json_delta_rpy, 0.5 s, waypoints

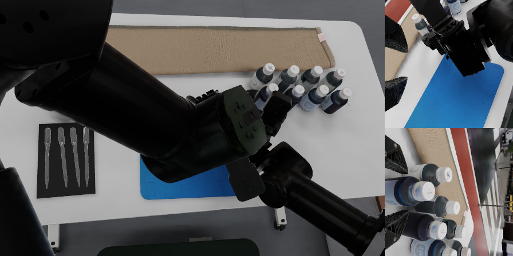R 557 -184 51, 78 -45 -43, -50 -86 0, 60. L 428 2 199, 41 -29 -86, -28 86 -42, 40. Camera 147 209 855, 36 -20 -91, -8 -98 18

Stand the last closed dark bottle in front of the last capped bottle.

{"right": {"position": {"x": -57.1, "y": 26.3, "z": 44.8}, "rotation": {"roll": 0.1, "pitch": 0.1, "yaw": 0.5}}, "left": {"position": {"x": 0.2, "y": 0.1, "z": 0.1}, "grip": 0.45}}
